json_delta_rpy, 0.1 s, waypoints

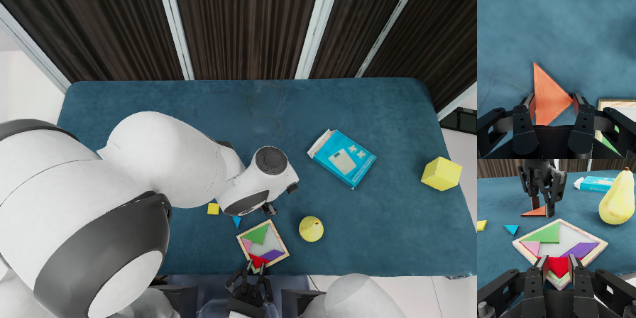R 133 -47 25, 87 -25 -42, -27 -96 1, 27. L 329 -64 17, -1 0 -100, -87 -49 0, 46. Camera 103 -9 866, 40 2 -91, 3 -100 -1

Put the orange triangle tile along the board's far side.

{"right": {"position": {"x": -10.1, "y": -0.7, "z": -28.0}, "rotation": {"roll": 1.1, "pitch": 4.6, "yaw": -0.2}, "grip": 0.31}, "left": {"position": {"x": -1.9, "y": 0.2, "z": 3.3}, "rotation": {"roll": 0.1, "pitch": 0.0, "yaw": -0.6}, "grip": 0.08}}
